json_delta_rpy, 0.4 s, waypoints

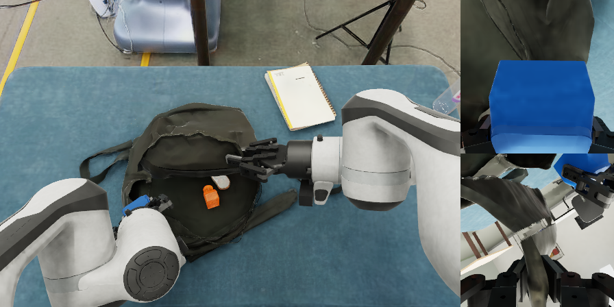R 463 -19 240, 15 95 -28, -81 28 52, 11. L 373 191 145, 43 31 -85, -60 80 -1, 60. Camera 210 -9 852, 39 0 -92, 0 -100 0

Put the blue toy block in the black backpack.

{"right": {"position": {"x": -0.2, "y": -0.1, "z": -0.2}, "rotation": {"roll": -0.1, "pitch": 0.0, "yaw": 0.0}, "grip": 0.00}, "left": {"position": {"x": 27.7, "y": -69.6, "z": -31.6}, "rotation": {"roll": -1.1, "pitch": 3.0, "yaw": -29.9}, "grip": 0.24}}
